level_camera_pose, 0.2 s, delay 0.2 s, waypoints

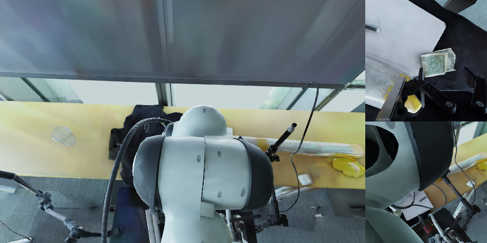R 50 939 349, -5 100 -7, -91 -8 -41, 78. Camera 1029, 0 87 50, 100 0 0
R512735337495600493409492459078

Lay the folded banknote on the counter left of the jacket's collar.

R515736337494600496414493450078
